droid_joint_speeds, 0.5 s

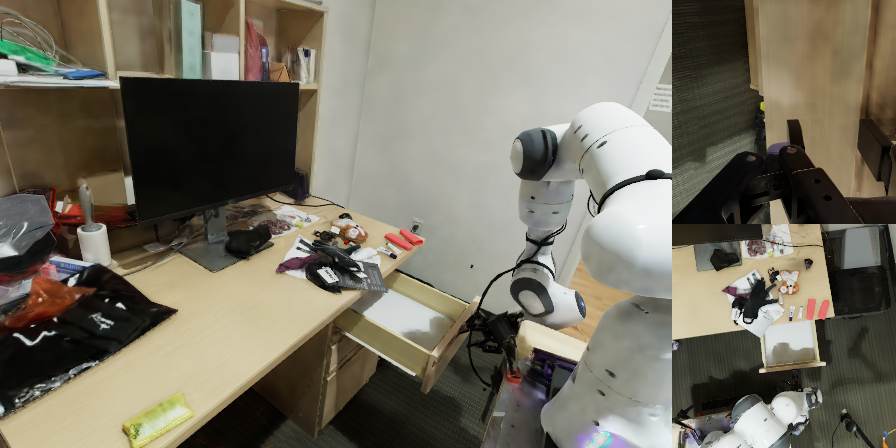R joints -57 66 -13 -111 116 129 -77, 435 252 -149, 5 66 -75, 8 74 67, 40. Camera -580 163 603, 78 47 -42, 55 -83 11

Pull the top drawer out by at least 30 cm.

[-0.02, -0.13, 0.00, -0.06, -0.06, -0.07, 0.05, 0.55]
